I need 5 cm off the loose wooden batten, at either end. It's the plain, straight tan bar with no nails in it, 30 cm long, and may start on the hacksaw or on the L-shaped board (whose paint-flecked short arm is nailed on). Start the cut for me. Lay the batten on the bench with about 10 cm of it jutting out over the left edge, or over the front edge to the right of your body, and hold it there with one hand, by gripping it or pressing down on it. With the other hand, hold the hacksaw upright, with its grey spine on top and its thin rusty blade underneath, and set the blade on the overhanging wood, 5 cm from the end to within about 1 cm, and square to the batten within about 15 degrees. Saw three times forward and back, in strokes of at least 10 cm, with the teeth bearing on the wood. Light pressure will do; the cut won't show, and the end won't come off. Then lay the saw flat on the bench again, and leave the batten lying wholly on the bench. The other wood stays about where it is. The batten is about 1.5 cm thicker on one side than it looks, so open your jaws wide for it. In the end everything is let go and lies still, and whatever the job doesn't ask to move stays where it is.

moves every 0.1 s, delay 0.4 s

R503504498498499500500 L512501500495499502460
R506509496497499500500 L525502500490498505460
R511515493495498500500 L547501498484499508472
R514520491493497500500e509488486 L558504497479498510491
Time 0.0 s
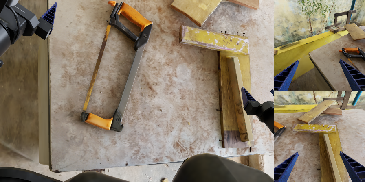C567 R653669298499558581600499503103e655671199 L500669342547526584587500451103e445676229

R517521490492497500500e511485485 L563505494479498511500
R516523489491497499500 L560510492479498511500
R515522490491497500500 L558516490478498510500
R515522490492497500500 L558518488479498510500e560466556
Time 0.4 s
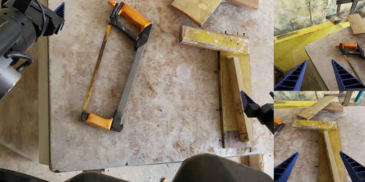C567 R656673296496562578600499506103e656670197 L511673341541547578590496456063e448672247

R515522490492497500500 L556522485479497510500e560467542
R514523489492497500500e507488494 L551523485480497510500
R515522490492497500500e508486494 L551526482480497510500
R516523489491497499500 L550527482480496509500
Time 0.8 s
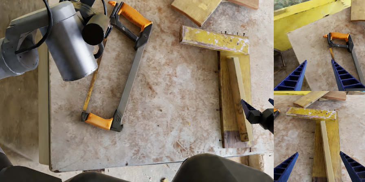C567 R662682292493571570599498511103e660666193 L536679337529575559592495461063e467661279

R512518492493498500500 L548527482481497509500
R508512494495498500500 L547528482482496509500e563476498
R504506497 L537523486486497507500e551476495
R502502499 L525517492490497506500
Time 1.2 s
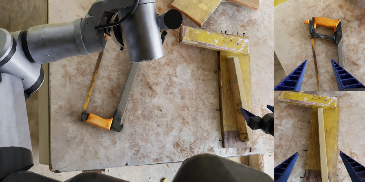C567 R668691288491579561599499516103e662662192 L558689329516592535594497466063e493651291

L511509497495498503500
Re502496497 L503502499
Re502496497 L498499501
hold
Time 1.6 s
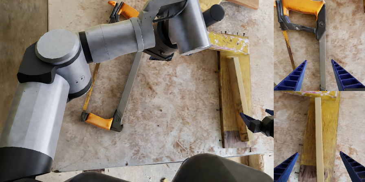C567 R671695286490582556598500518103e663660192 L576699322505599513595499469063e516644290

hold
hold
hold
hold
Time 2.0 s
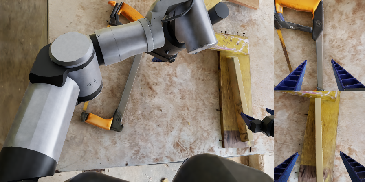C567 R671695286490582556598500518103e663659192 L578701322503599510596500471063e521642289

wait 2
R499506505 L501508501
R499513509 L501516502
R497523516 L501529503
R497530520 L501536504e501506498
R496526517 L500531502e500502499
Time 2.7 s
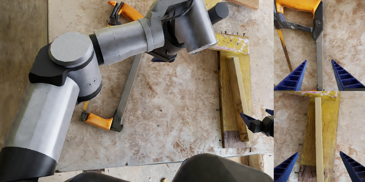C567 R671695286490582556598500518103e663660192 L578701322503599510596500471062e520643289

R498517512 L497520504
R499509508 L499511503
R499506505 L500508501
R499502503501500500460 L500504501500499500460
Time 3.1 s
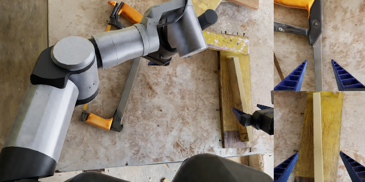C567 R670705292490582556598500518103e661663196 L579712322504599509595499470062e521645288

R499500502501500500460 L500502500500499500460
R500499501501499500460 L500501501500500500460
R500499501501499500460 L500501501500500500471
R500500501500500500460 L500501501500500501479
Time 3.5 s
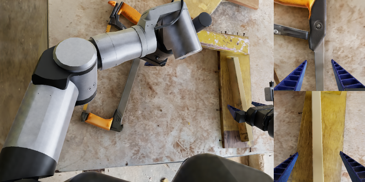C567 R670709295490582556598500518097e660665198 L578716323504599510596500471056e521646288

R500500500500500500460 L500500501500500501479
R500500500500500500466 L499500500500500500479
R500500500500500500465 L499501500
R500500500500500500465
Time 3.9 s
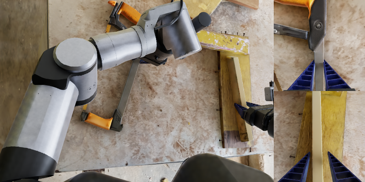C567 R670709295489582557598500518040e660665198 L579717323503599510596499471022e521646288

hold
hold
hold
hold
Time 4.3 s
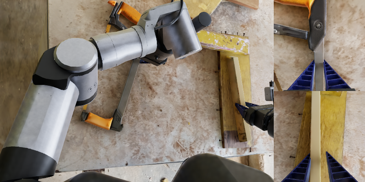C567 R670709295489582557598500518035e660665198 L578717323503599510596500471022e521646288

R499496500 L499497500
R499492499 L498493500
R486474499500496500490 L485474499500499497490
R475456499501492499490 L474455498499498494490
R454468504501483498490 L462452498498496485490e422491516
R439492506500476498490 L459458495497495476490e404497506
R430505505499473499490 L452462496498495474490
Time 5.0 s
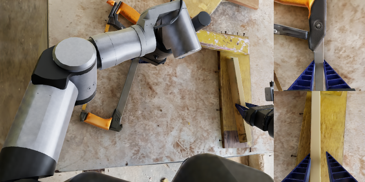C567 R669707294488582555598501519035e660664198 L577715323504600509596499472022e517646289

R431504505500473499490 L458461494497495472490
R431504505500473499490 L459462495498495471490
R432504505500474499490 L457464497498494471490
R432504506500474499490 L457467497498494471490
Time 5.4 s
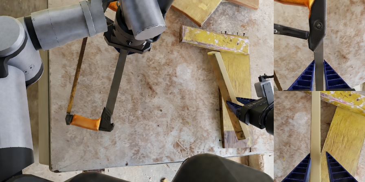C567 R649699295476583551590500543035e661662203 L560698322527596506595475480022e487644292

R431504505500473499490e489496537 L456470499499493472490
R431504505500473499490e486494541 L455473498499493472490
R433504505499474499490 L455475498500492472490
R433505504499474499490 L454478500500492471490
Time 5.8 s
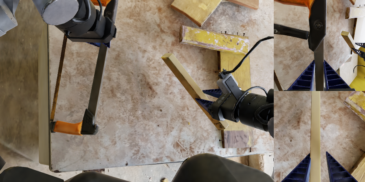C567 R621702297460584538567499574035e658664214 L543683319564577504577437488022e454648277

R433504505499474499490 L453480500500492471490
R434505505499475499490 L453485500500493471490
R434505505500475499490e460485543 L453488499502494470490
R435506503500480499490e459484537 L462492501501496476490
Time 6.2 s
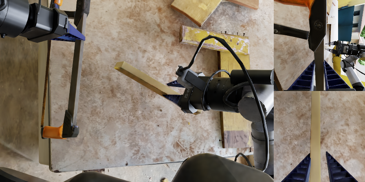C567 R592704299450584519534499594035e650663231 L525673317589545510546411494022e440657256

R436506502500486499490 L471494501501498482490
R434507498500492499490 L486493501502499490490
R434507496 L496495502500499497490
R449508496 L500494502
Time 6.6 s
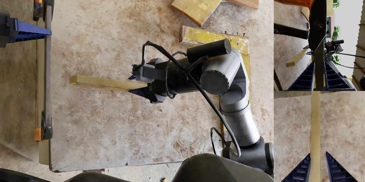C567 R564706300447585499498500600036e633661248 L507669316598507517508400495022e443670243

R464510498 L500495501
R484511500e492494504 L500502501
R494509500e502493503 L500509500
R503508503 L500516500
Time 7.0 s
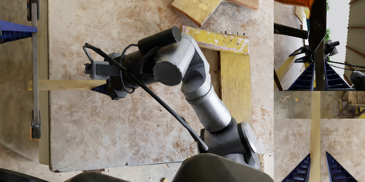C567 R537709299448585494488500599036e616659257 L502668316598496519497400495022e445673243

R501507501 L500517501
R500507500 L500513501e500498503
R501508500 L500510501e498497502
R500506500e503496502 L500504501
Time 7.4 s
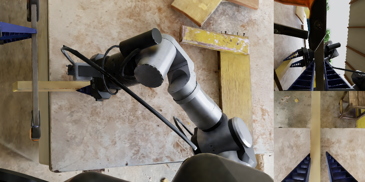C567 R531713298448585494488500599036e611658258 L502671316598496519497400495022e445673243

R501505500e503495502 L500500500
R504505499 L500497500
R504505500 L500497500
R503505499 L500497500
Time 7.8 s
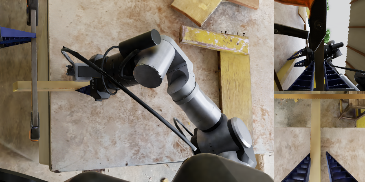C567 R530715299447585494488499599036e612658258 L502677316598496519497400495022e446674243

R503505499 L500497500
R504505500 L500497500
R504505500 L500498500
R503505499
R503505499
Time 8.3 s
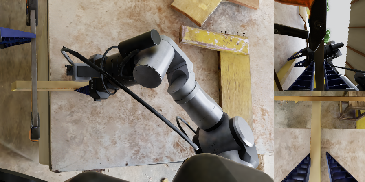C567 R530715299447585494488499599036e612657258 L502677316598496519497400495022e446674243

R504505499
R504505500 L501501500
R503505499 L501503500
R503505499 L500504500
R504505500 L500505501
R504505500 L500505501
R504505499 L500505500
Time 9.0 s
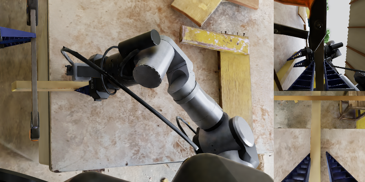C567 R530715299447585494488499599036e612657258 L502677316598496519497400494022e446674243

R503505499 L500505500
R503505499 L500505500
R504505499 L500505500e496495501
R504505500 L500505500e496495501
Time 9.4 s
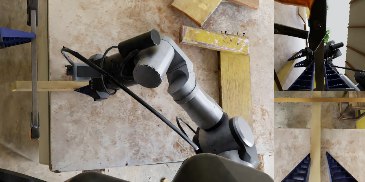C567 R530715299447585494488499599036e612657258 L502678316598495519496400494022e446674244

R503505499 L500506500
R503505499 L500507499
R504505500 L500500500
R504505500 L500500500500500500490
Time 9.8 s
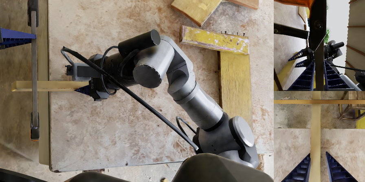C567 R530715299447585494488499599036e612657258 L502679316598495519496400494022e446673244

R504505499
R504505499
R503505499
R503505499
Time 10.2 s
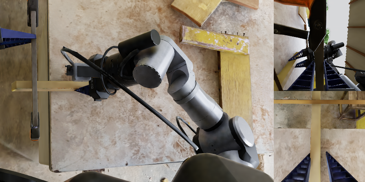C567 R530715299447585494488499599036e612657258 L502679316598495519496400494022e446673244

R504505499 L500502500
R504505500 L500503500499500501490
R503505499 L500503500
R503505499 L500503500
R504505500 L500502500
R504505500 L500502500
R504505499 L500502500
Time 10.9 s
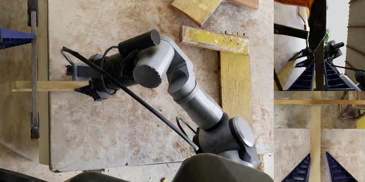C567 R530715299447585494488499599036e612657258 L502679316598495519496400494022e446673244

R504505499 L500502500
R503505499 L500502499
R503505499
R504505499
R504505500 L500502493
R503505499 L501501487
R503505499 L503501473
R504505500 L504501463
R504504500 L504501454
R504504500 L505501451
R503504499 L505501453
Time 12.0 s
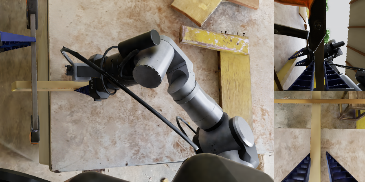C567 R530715299447585494488499599036e612657258 L502679313598495519497400494022e445673239

R503504499 L504501457
R503504500 L503501469
R503504500 L502501479
R503504500 L501501496
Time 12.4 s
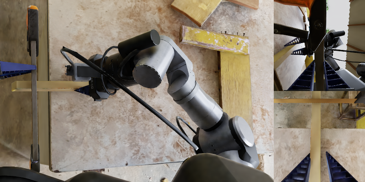C567 R530715299447585494488499599036e612657258 L504679295598495519496400494022e443674223

R504504500 L500500508
R504504500 L498500524
R503504500 L496500536
R503504500 L496501546
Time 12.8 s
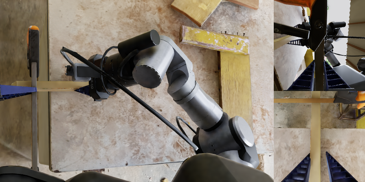C567 R530715299447585494488499599036e612657258 L505679285598495519497400494022e444673213

R503504500 L496501549
R503504500 L496501547
R503504500 L496501543
R503504500 L497501531
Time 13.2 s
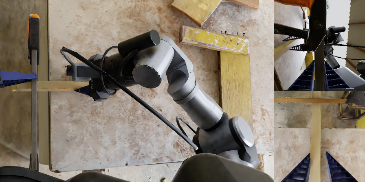C567 R530715299447585494488499599036e612657258 L504679295598495518497400494022e443674222

R503503500 L498500521
R503503500 L500499503
R503503500 L501499491
R503503500 L502499474
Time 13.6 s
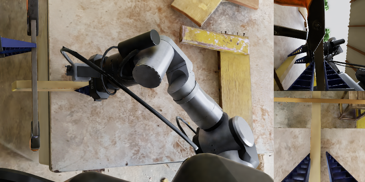C567 R530715299447585494488499599036e612657258 L502679312598496518497400494022e444673239

R503503500 L504499464
R503503500 L505500455
R503503499 L505500450
R502503499 L504501452
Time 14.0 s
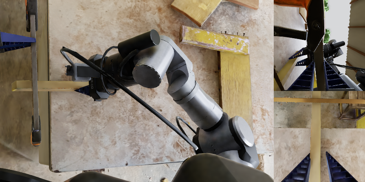C567 R530715299447585494488499599036e612657258 L502679313598496519497400494022e445673239

R502503500 L504501457
R502503500 L503501469
R503503500 L502501479
R503503500 L501501495
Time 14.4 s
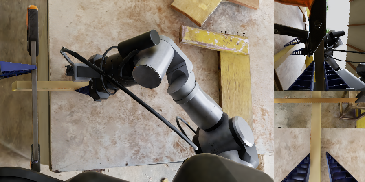C567 R530715299447585494488499599036e612657258 L504679295598495519496400494022e443674223

R502503499 L500501507
R502503499 L498500525
R502503500 L497500537
R502502500 L496501546
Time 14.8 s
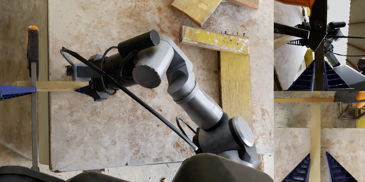C567 R530715299447585494488499599036e612657258 L505679285598495519497400494022e444673213

R503502500 L495501549
R503503500 L495501547
R502503500 L496501543
R502502500 L498501531
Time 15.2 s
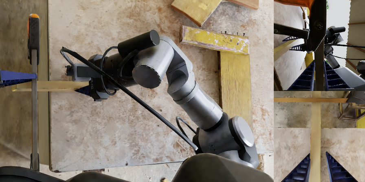C567 R530715299447585494488499599036e612657258 L504679295598495518496400494022e443673222

R502502500 L498500521
R502502500 L500499503
R502502500 L501499492
R502502500 L503499474
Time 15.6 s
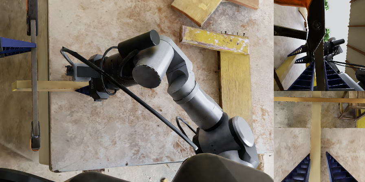C567 R530715299447585494488499599036e612657258 L502679312598496518497400494022e444673239

R502502500 L504499463
R502502500 L504499454
R502502500 L505500451
R502502500 L505501453
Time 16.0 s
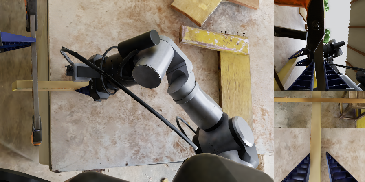C567 R530715299447585494488499599036e612657258 L502679313598496519497400494022e445673239

R502502500 L504501457
R502502499 L503501469
R502502499 L502501478
R501501500 L501501495
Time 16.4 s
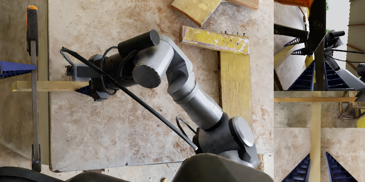C567 R530715299448585494488499599036e612657258 L504679296598495519496400494022e443674223

R501501500 L499501508
R502502500 L498500525
R502501499 L497500537
R501501499 L496501546
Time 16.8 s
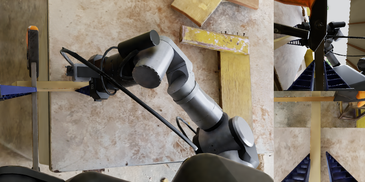C567 R530716299448585494488499599036e612657258 L505679285598495519497400494022e444673213

L495501549
L496501546
L496501543
L497501531
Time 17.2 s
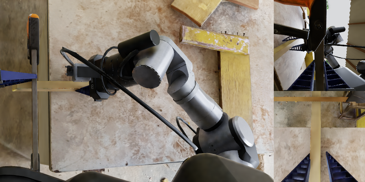C567 R530716299448585494488499599036e612657258 L504679295598495518497400494022e443673222

L498500521
L499499509
L500499504
hold
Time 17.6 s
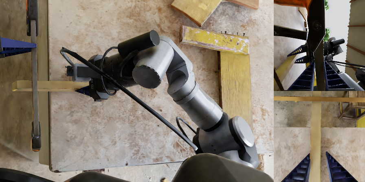C567 R530716299448585494488499599036e612657258 L502679312598496518497400494022e444673239

hold
hold
hold
hold
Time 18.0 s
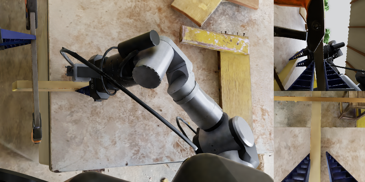C567 R530716299448585494488499599036e612657258 L502680316598496518497400495022e445672244

hold
L500496500
L500492500
L505470500500500503490
L509450500500500507490
R503498500e505492503 L522465497501501517490
R505495500e508490503 L532493496499501526490
R524486501500506500490 L537509495498502529490
R539477501500511501490 L537512495499502529490
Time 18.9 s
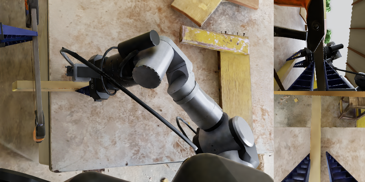C567 R530716299448585494488499599036e613657258 L503673317598500520500400496022e442669243

R552482501501514501490 L537517495498502528490
R555490498501515501490 L537519495499502528490
R559494498500517501490 L536524496499502529490
R558493499501517502490 L536526496499503529490
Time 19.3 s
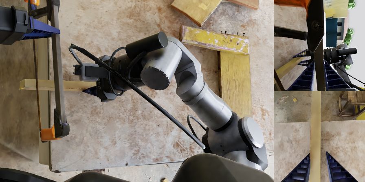C567 R538713299449586497495500600036e620655257 L515671317591536519536407499022e435654245

R558494500501517501490 L536530497498503529490
R558494499501517501490e534502463 L538531499499502529490
R558493500501517501490e531501462 L541532499499502529490
R560494500501518501490 L539533500499502529490
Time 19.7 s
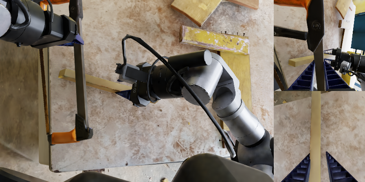C567 R563710299449586509519501598036e640655247 L529681316569571516572430502022e437635260

R559495501501518501490 L535538500499502528490
R559497500501517501490 L534541501499501528490
R543504501501512501490 L521537501499500519490
R529511501501507501490 L510532502500499510490
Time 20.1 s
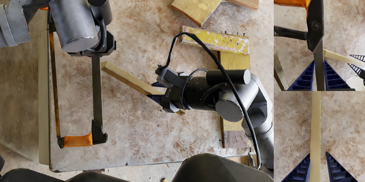C567 R589709298454586522543500590036e655654232 L543695315533594512594467503022e460638284

R512512501500503501490 L500522504500499504490e511500501
R504508502 L500514500e503496501
R497504503 L498506503
R498503502 L499505502
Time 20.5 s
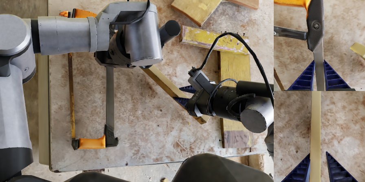C567 R610711298459586531560500580036e663651219 L555711314502599510600498501022e491643294

R498500502 L500503502
R498498502 L500503501
R498497502 L500502500
R498497502 L499502500
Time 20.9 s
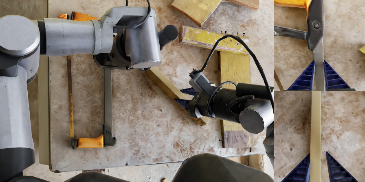C567 R612715298460586532562500578036e663653217 L555716315500600510600500501022e493643294

R498497502 L499502500
R498498501 L500502501
R498498501 L500502501
R499498501
L499502500
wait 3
R500500500500500500540 L499502500500499501536
R500500500500500500540 L499502500500499501536
R500500500500500500537 L499501500500500500529
R500500500500500500517 L500500500500500500509
hold
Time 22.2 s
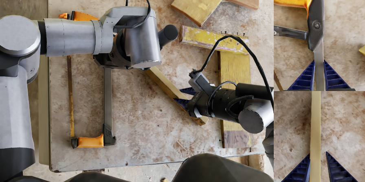C567 R612715299459585532562500578038e663653217 L555717315500600510600500501025e493643294

hold
hold
hold
R503495498 L500494500
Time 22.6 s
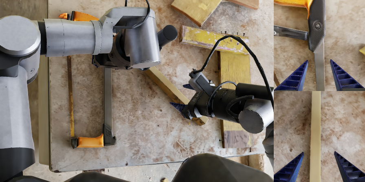C567 R612715299459585532562500578076e663653217 L555717315500600510600500502056e493643294

R505490496 L500488499
R510482493 L500479498
R512477490 L501474497
R514475490 L501471498
R514476489 L501471497e499476503
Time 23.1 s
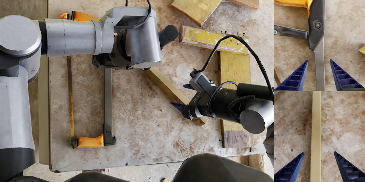C567 R612714298459585532562500578076e663652217 L555716315499600510600500502056e493642294

R511481491 L501477498e499476502
R509486494 L501483500
R504494496 L500492499
R502499498 L500497499
